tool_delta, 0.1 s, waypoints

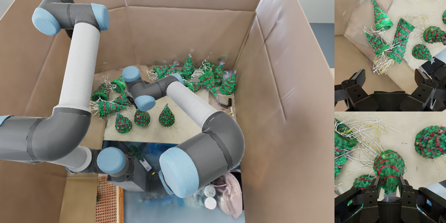R -146 878 495, 0 100 0, 89 0 -46, 30. L -373 619 635, -2 100 -4, 74 -1 -67, 85. Camera 1051, 1 88 47, 100 -1 0

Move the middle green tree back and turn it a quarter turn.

R518480501500500436470 L500500500
